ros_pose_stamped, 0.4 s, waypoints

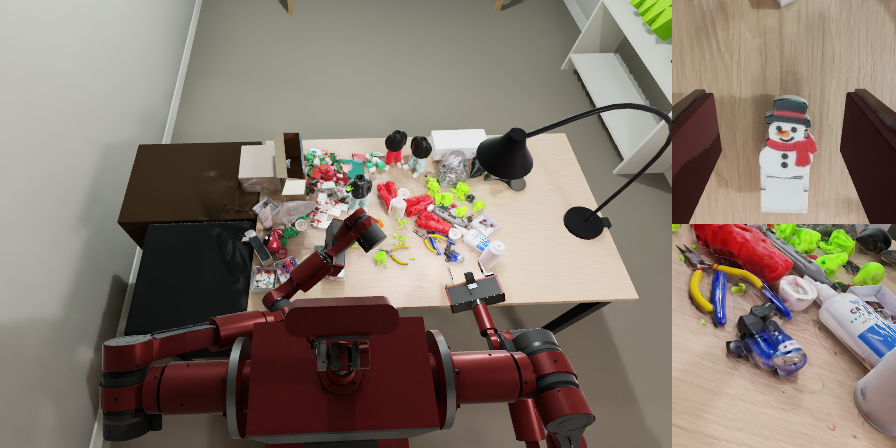R 398 -432 98, 94 -1 -35, 10 -94 32, 92. L 428 29 112, -2 32 -95, 100 -8 -4, 44. Camera -126 21 1292, 51 -3 -86, -4 -100 1
right_pose: {position: {x: 0.3978, y: -0.4321, z: 0.0976}, orientation: {x: 0.809, y: 0.135, z: 0.563, w: 0.103}}
right_gripper: {position: 0.0917}
left_pose: {position: {x: 0.4285, y: 0.0289, z: 0.1117}, orientation: {x: -0.727, y: -0.667, z: -0.104, w: 0.125}}
left_gripper: {position: 0.0438}

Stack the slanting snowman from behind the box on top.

right_pose: {position: {x: 0.3978, y: -0.4321, z: 0.0976}, orientation: {x: 0.809, y: 0.136, z: 0.562, w: 0.103}}
left_pose: {position: {x: 0.4281, y: 0.0331, z: 0.1293}, orientation: {x: -0.727, y: -0.676, z: -0.069, w: 0.094}}
left_gripper: {position: 0.0425}
